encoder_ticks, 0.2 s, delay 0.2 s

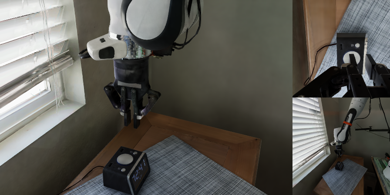R joints -44 22 23 -136 -20 156 -90, 477 -155 160, 0 1 -100, -100 5 0, 21. Camera 255 336 513, 31 -82 -48, -94 -35 0
1550,2304,2309,499,1825,3828,1020,21

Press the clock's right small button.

1530,2254,2335,478,1859,3801,997,79
